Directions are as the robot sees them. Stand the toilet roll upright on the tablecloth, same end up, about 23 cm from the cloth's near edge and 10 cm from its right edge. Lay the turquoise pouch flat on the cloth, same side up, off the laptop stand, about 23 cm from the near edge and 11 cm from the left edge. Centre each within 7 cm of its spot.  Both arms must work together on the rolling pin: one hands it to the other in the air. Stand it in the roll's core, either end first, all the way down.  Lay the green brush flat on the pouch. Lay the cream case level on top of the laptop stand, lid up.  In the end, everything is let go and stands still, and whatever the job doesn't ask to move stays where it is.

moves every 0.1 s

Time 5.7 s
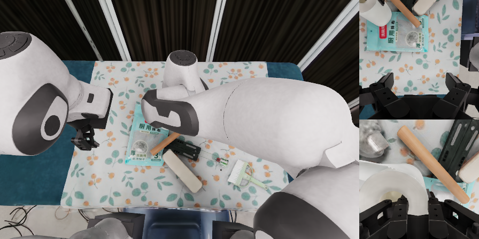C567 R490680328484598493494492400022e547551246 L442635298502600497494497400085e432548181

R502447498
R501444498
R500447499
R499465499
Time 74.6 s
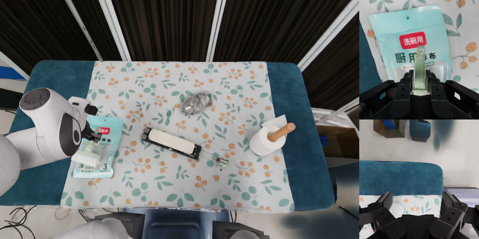C567 R647630275500600499500499400084e565542191 L415685306499600501597501475020e437541227

L501541516
L501531515
L499522515
L498513515
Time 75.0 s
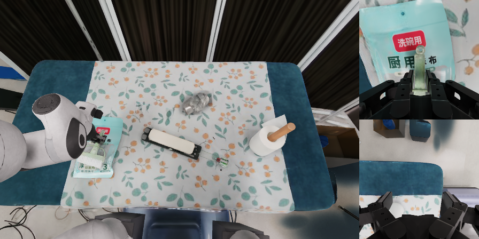C567 R647630275500600499500499400084e565542191 L416693307500600499597500475020e432542236

L497508515
L497506514
L497506514
L497506513500500500527
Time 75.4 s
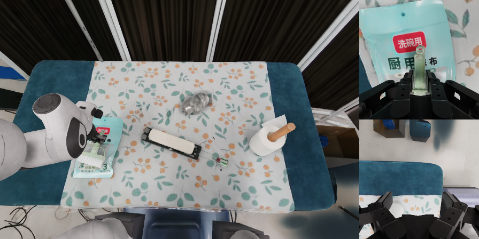C567 R647630275500600499500499400084e565542191 L416693307500600499597500475020e432542237

L497506513500500500527
L498506511500500500527
L499506508500500500519
L500496504500500500506
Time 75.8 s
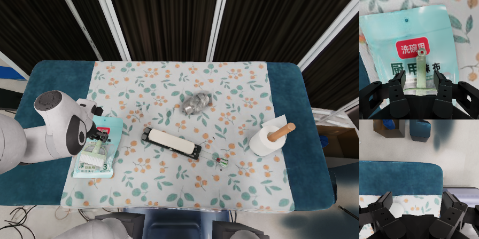C567 R647630275500600499500499400084e565542191 L416694310500600500597500476047e430543239

L500485501
L500458499
L500435497
L501418495500501500526
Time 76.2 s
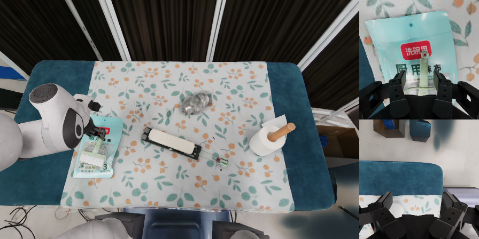C567 R647630275500600499500499400084e565542191 L414687312500600498597499477047e432542235

L504410493502502501526e538490409
L508425490502502500538e531495421
L512444488502502499526
L513468488502502498513
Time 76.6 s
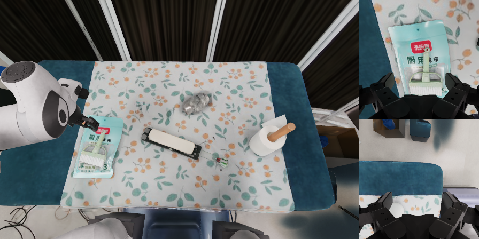C567 R647630275500600499500499400084e565542191 L412667313497600499597503477084e440540218

L513484489501502497500
L512493490500502497500
L512495489500501496500
L512495490500501496500
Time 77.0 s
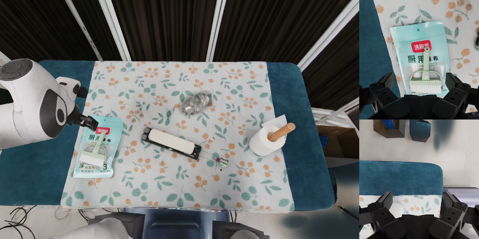C567 R647630275500600499500499400084e565542191 L413666312497600499597503477085e441540216

L512495490500502496500
L511495491501502497500
L507494492
L504495493
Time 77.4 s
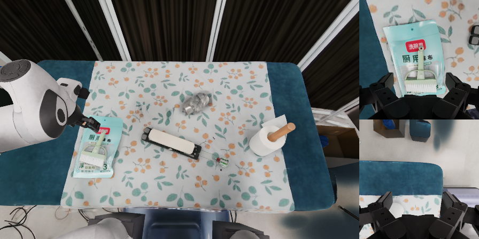C567 R647630275500600499500499400084e565542191 L415665311500600499597499476085e441540214

L501496495
L500498498
hold
L500502502
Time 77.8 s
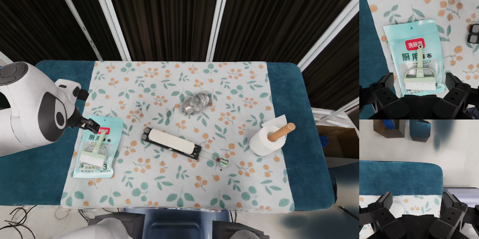C567 R647630275500600499500499400084e565542191 L416664310500600500597500475085e442540211

L500502502
L500502502
L500502502
L500502502
L500502502
L500502502
L500502502
L500502502
L500502502
L499502502
L499501503
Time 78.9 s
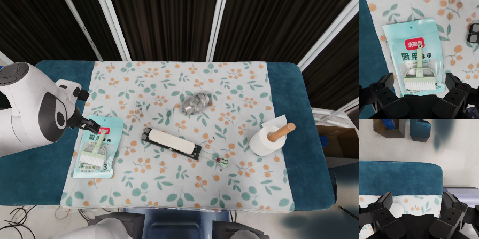C567 R647630275500600499500499400084e565542191 L416664309500600500597500475085e442540211

L499500503
L499499503
L499499503
L499499502
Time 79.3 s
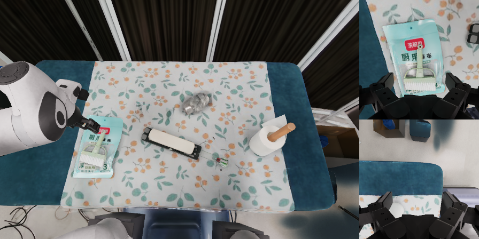C567 R647630275500600499500499400084e565542191 L416664310500600500597500475085e442540212

hold
hold
hold
hold
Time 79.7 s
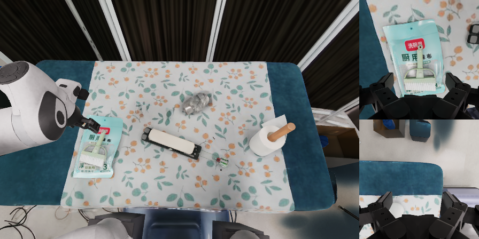C567 R647630275500600499500499400084e565542191 L416664310500600500597500475085e442540212

done
